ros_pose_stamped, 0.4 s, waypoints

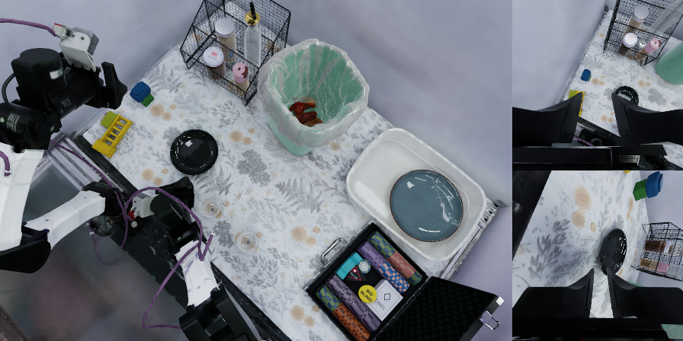R 186 190 55, 31 73 -61, 61 34 72, 26. L 247 411 301, 75 33 -57, 40 -91 1, 59. Camera 188 -95 963, 18 16 -97, 66 -75 0
right_pose: {position: {x: 0.1857, y: 0.1903, z: 0.0552}, orientation: {x: -0.366, y: -0.818, z: -0.444, w: 0.008}}
right_gripper: {position: 0.0261}
left_pose: {position: {x: 0.2472, y: 0.4109, z: 0.3005}, orientation: {x: -0.867, y: -0.185, z: -0.453, w: 0.092}}
left_gripper: {position: 0.0586}

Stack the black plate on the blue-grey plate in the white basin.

right_pose: {position: {x: 0.1907, y: 0.1988, z: 0.0532}, orientation: {x: -0.361, y: -0.813, z: -0.456, w: 0.007}}
right_gripper: {position: 0.0269}
left_pose: {position: {x: 0.2466, y: 0.4105, z: 0.2999}, orientation: {x: -0.868, y: -0.179, z: -0.453, w: 0.092}}
left_gripper: {position: 0.0594}
